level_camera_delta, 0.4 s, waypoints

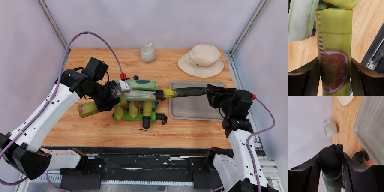R 306 666 422, -1 39 92, 3 92 -39, 34. L -165 644 339, 39 90 19, 30 7 -95, 45. Camera 859, -1 86 51, 100 2 0

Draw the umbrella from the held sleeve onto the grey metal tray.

R575555566467509499476 L402562509500416495480
